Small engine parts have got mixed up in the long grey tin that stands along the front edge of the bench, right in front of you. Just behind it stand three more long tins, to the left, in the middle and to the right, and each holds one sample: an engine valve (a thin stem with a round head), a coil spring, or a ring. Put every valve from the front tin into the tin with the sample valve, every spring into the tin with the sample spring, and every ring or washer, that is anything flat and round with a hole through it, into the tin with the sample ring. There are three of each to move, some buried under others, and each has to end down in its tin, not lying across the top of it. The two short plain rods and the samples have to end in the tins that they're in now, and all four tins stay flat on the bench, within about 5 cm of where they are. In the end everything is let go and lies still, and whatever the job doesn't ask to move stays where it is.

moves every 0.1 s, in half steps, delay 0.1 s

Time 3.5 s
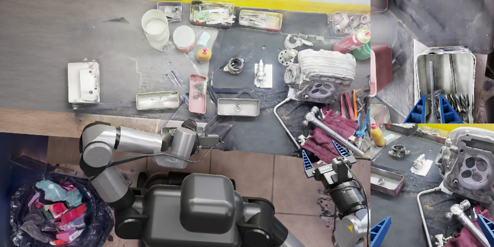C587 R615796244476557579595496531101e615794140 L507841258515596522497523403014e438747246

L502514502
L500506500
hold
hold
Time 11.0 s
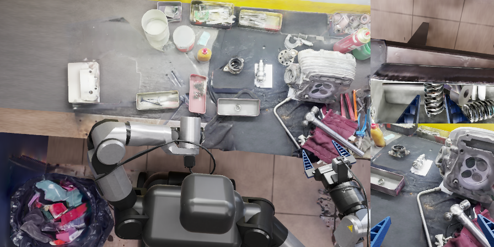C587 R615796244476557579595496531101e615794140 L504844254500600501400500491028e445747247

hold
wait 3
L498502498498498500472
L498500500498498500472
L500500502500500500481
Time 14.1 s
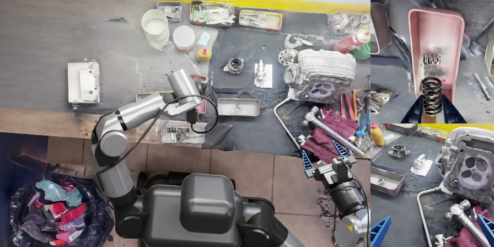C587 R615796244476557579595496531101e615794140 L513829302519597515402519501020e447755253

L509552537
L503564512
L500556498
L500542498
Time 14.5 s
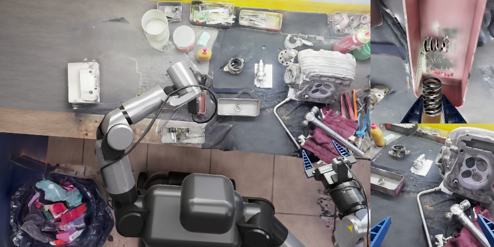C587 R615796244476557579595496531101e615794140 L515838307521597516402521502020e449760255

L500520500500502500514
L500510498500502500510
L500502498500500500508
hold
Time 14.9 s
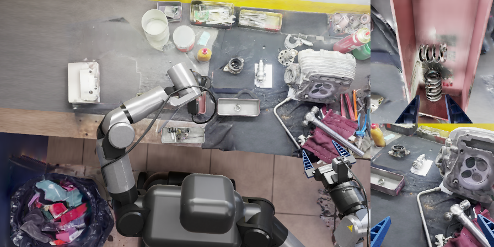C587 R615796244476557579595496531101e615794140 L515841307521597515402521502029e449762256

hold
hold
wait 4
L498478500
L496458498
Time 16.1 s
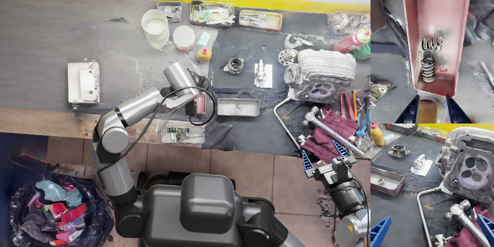C587 R615796244476557579595496531101e615794140 L512829303520597515402520501033e446756253

L450512394487500515511
L448514394489498515500
L447516390487498517500
L447516390487500517500
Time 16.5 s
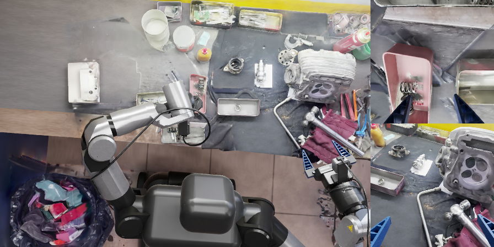C587 R615796244476557579595496531101e615794140 L502831282509599507400509498048e438750248

L450518400491500513500
L453522405495500508500
L466520428
L476516452498500502500
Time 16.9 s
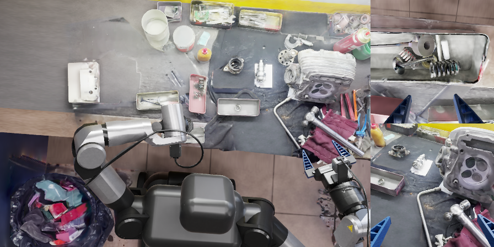C587 R615796244476557579595496531101e615794140 L492835262501600501400501496048e432747244

L488508477e497490490
L498502494e504490494
hold
hold
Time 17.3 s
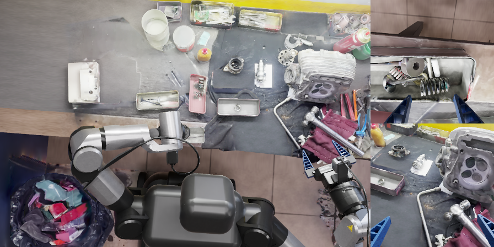C587 R615796244476557579595496531101e615794140 L489837257500600501400500496048e429746242

hold
L496512502499496490500
L490524505499490482500
L488530503497492488500
L498530500
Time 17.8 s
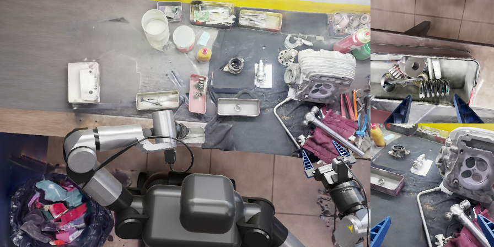C587 R615796244476557579595496531101e615794140 L489840258508600500401508493048e425747241

L502526498
L500522496
L500512498
L500506498
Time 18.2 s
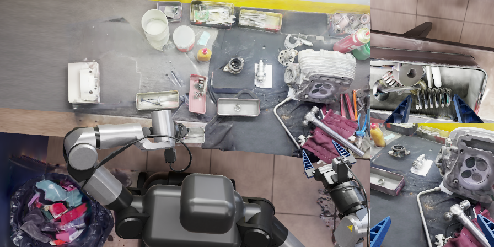C587 R615796244476557579595496531101e615794140 L489844258509600500401509492048e425749242

hold
hold
hold
L500502500500500500460
L500500500500500500460
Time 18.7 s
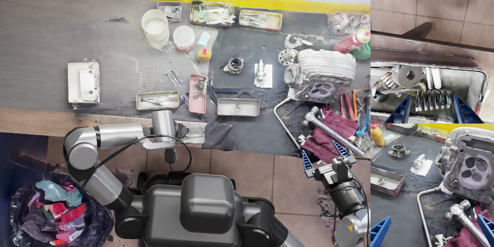C587 R615796244476557579595496531101e615794140 L489845258509600500401509492045e425749242

L500500500500500500460
L500500500500500500460
L500500500500500500460
L498488500
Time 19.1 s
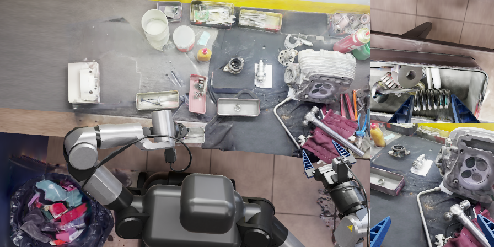C587 R615796244476557579595496531101e615794140 L489845258509600500401509492042e425749242

L498476500
L498464502
L498460504
L498456504
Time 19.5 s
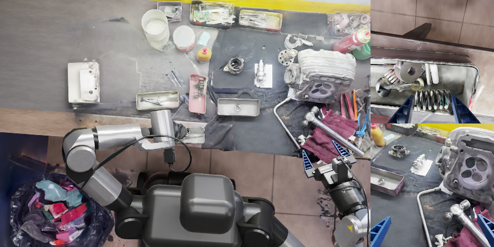C587 R615796244476557579595496531101e615794140 L488840258508600499401508492042e424748241

L500452504
L502470504
L502488504
L500496502
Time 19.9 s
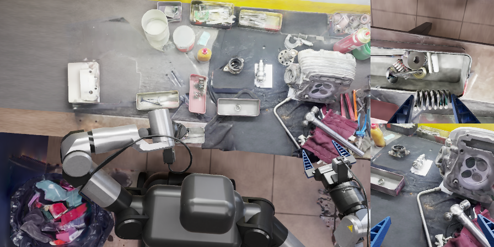C587 R615796244476557579595496531101e615794140 L488834258509600500401508492042e423746239

hold
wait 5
L520496521500484500490
L539494541500466498490
L559492562500450498490
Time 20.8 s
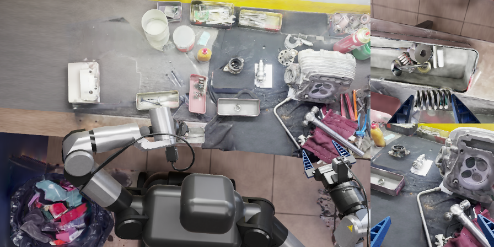C587 R615796244476557579595496531101e615794140 L492833262509600501403509479042e428746241

L572492577500440498490
L579490582502436496490
L577490582500436494490
L564502569500448494490
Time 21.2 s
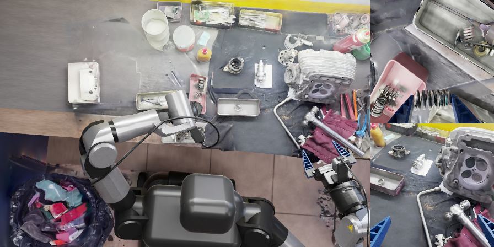C587 R615796244476557579595496531101e615794140 L505830277511599505419512442042e441745245

L550514554500456498490
L526542528498476500490
L509562509e510534523
L496560500e496534520
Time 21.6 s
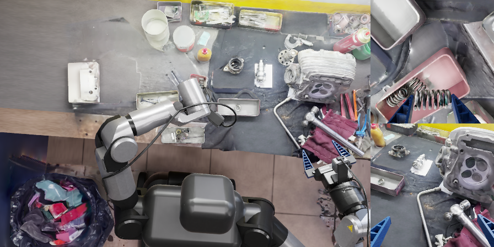C587 R615796244476557579595496531101e615794140 L514834286512599508436514424042e452748249

L502544494
L504522496500502500514
L502510498500502500510
L500504500500500500508
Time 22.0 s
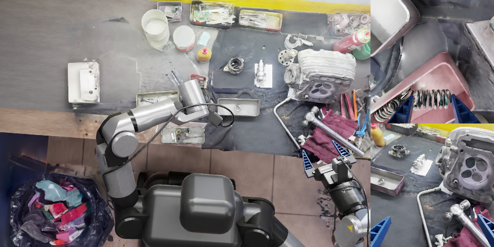C587 R615796244476557579595496531101e615794140 L514841286512599507436513424047e452752252

L500504498
L500504498
hold
hold
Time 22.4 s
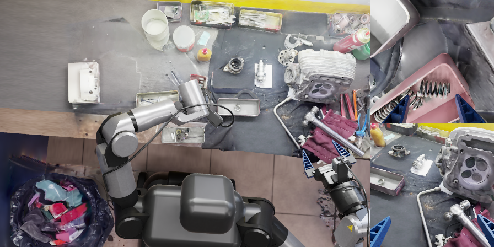C587 R615796244476557579595496531101e615794140 L514841286512599507436513424051e452752251

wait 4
L498474500
L496450498
L495436492500490498463
L490438481500480500463
L483464465498458500477
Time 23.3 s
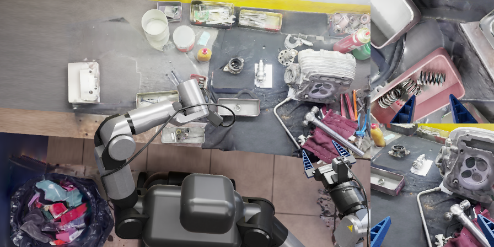C587 R615796244476557579595496531101e615794140 L512832283510599507442512419019e451748249

L479490456498440500495
L472506452496436502500
L474506450498436502500e487480483
L474508454500434502500e489484485
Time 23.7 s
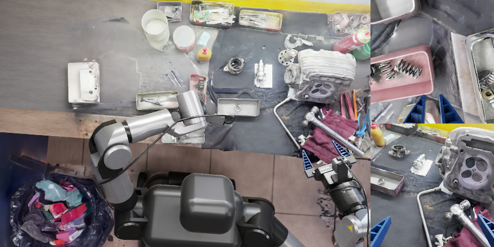C587 R615796244476557579595496531101e615794140 L507832273505599509487510401015e449742244

L479506456500436502500
L472512446500450502500
L467516434500462500500
L467516438500474500500
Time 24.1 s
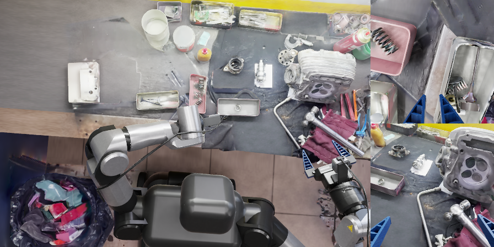C587 R615796244476557579595496531101e615794140 L502835262501600510526509404015e447738240

L472514448502482500500
L486508473502492500500e486498495
L496500494e490506505
hold
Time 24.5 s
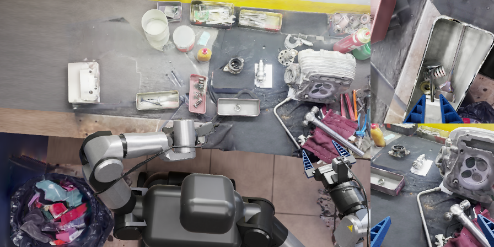C587 R615796244476557579595496531101e615794140 L498837255500599511533510406015e444736237

hold
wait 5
L500516502
L500532504
L498536500
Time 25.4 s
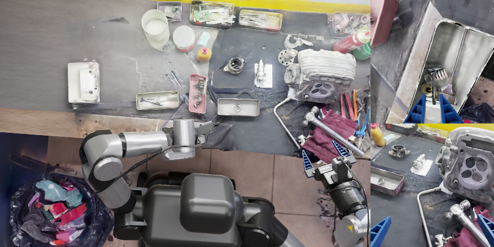C587 R615796244476557579595496531101e615794140 L499838256501599511533510406015e444737238

L498530498
L498524498
L498520498e499518518
L498512498e497516514
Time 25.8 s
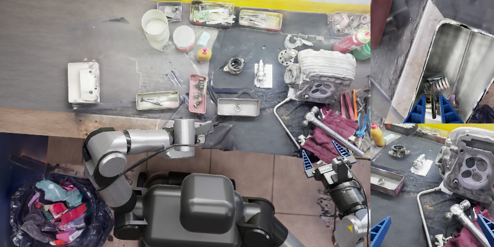C587 R615796244476557579595496531101e615794140 L498844257500599511533511406015e446739241

L500506496
hold
hold
L500500498500500500485
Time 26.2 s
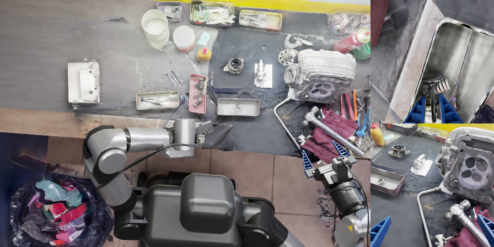C587 R615796244476557579595496531101e615794140 L498845256500599511533510406015e445740242

L500500498500500500485
hold
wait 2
L500486498
L500474498
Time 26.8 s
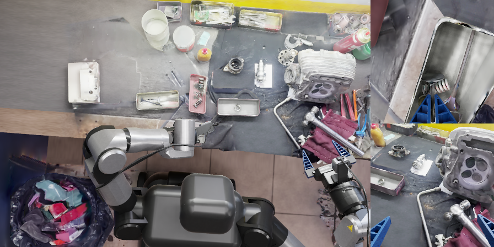C587 R615796244476557579595496531101e615794140 L498845256500599511533510406004e445740242

L502464498
L502462500
L502456500
L502450502
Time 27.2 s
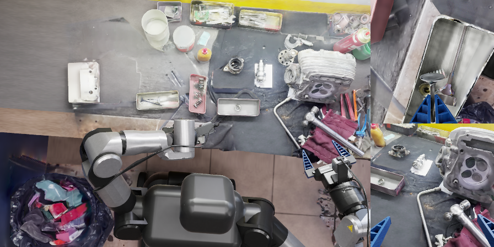C587 R615796244476557579595496531101e615794140 L498838255500599510533510406004e443738239

L504468504e488502499
L504488504e494506506
L500500500
hold
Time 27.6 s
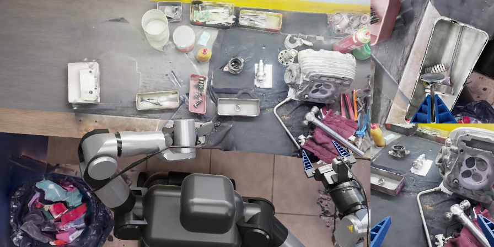C587 R615796244476557579595496531101e615794140 L499833255500599511533510406004e441738239

hold
L490498525498502500497
L480498548494506500497
L468496579492508501497
Re489476485 L459496595490510503497
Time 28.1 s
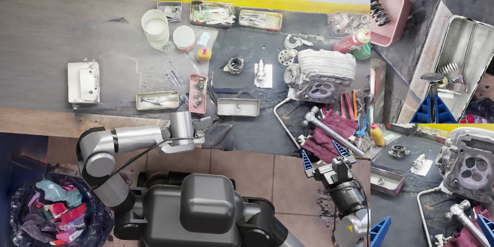C587 R615796244476557579595496531101e615794139 L496832262500600508528508404004e439740241

Re488470481 L454496606490510501497
R504504496 L454498606490512501497
L464520583492508501497
L476542556492504501497
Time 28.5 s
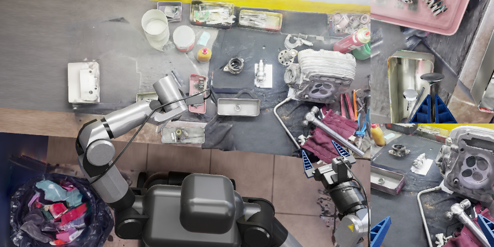C587 R615797244476557578595496532101e613791138 L487831283500600502519502402004e437748246

L488556525
Re489476487 L494560506e507514512
Re489474487 L500550498e506506506
R502504500 L498536496
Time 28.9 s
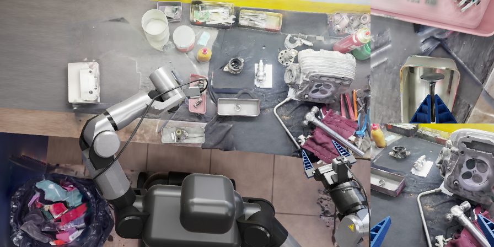C587 R615796244476557579595496532101e613790137 L485841289500600500518500402004e439753250

L500518498500500500514
L500508498500500500510
L500502500500500500507
hold
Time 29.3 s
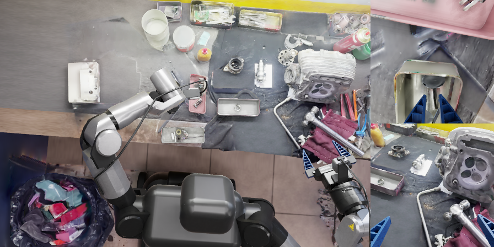C587 R615796244476557579595496531101e612788136 L485845288500600500517500402014e439754251

hold
hold
hold
hold
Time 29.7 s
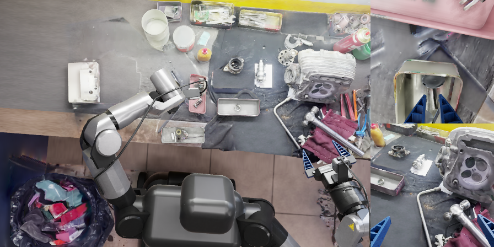C587 R615796244476557579595496531101e612788136 L485845288500600500518500402014e439754251

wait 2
R466512501492500505460 L500474500
R432524503485500507460 L500448500
R400536506475496508460 L490424497504502496531
R382544505471496510460 L477416490504502494531
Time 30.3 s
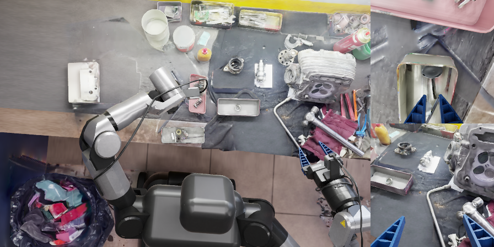C587 R606799245474561574595503531062e612784136 L484839288500600499517499401020e437752248

R374548506469498510466 L435438469507504485519
R374548504469498510482 L404464451508508479500
R374548504469496510495 L383476441510510477500e347508389
R374548506469496510500 L385476441510510477500e358528377
